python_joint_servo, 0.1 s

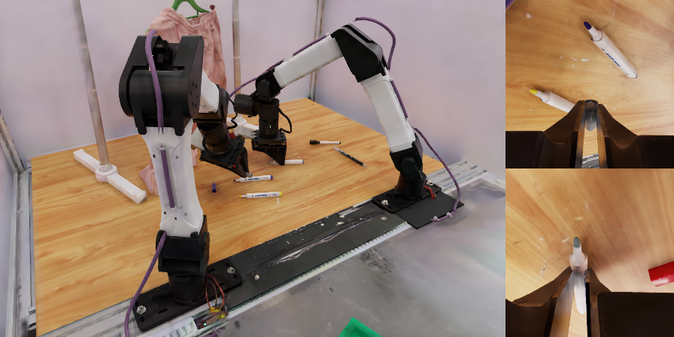R joints 35 122 89 -57 1 -28, 312 -109 13, 1 0 -100, 89 -45 1, 12. L joints -36 90 52 -26 7 -70, 247 57 61, 27 -37 -89, 47 -76 46, 11. Camera -422 409 532, 74 -43 -52, -50 -86 0
right.servo_j([0.610, 2.122, 1.548, -0.986, 0.019, -0.496])
right.gripper.move(0.012)
left.servo_j([-0.630, 1.570, 0.916, -0.453, 0.128, -1.220])
left.gripper.move(0.011)

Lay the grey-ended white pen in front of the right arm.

right.servo_j([0.609, 2.109, 1.569, -1.024, 0.010, -0.497])
right.gripper.move(0.000)
left.servo_j([-0.619, 1.565, 0.876, -0.319, 0.164, -1.259])
left.gripper.move(0.000)
